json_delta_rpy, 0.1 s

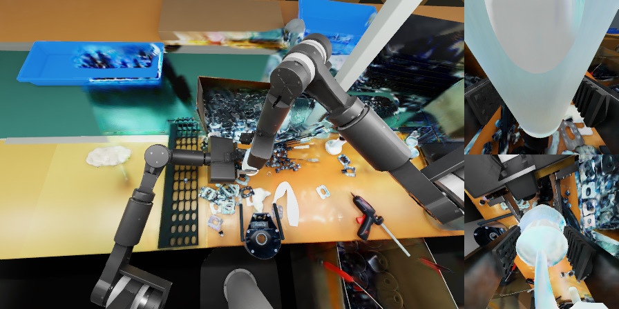R 535 9 232, 0 0 -100, 94 -33 0, 45. L 534 13 159, 0 -97 -25, -100 0 0, 60. Camera 323 120 735, 38 -7 -92, -5 -100 6

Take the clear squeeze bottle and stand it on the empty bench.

{"right": {"grip": 0.10}, "left": {"grip": 0.25}}
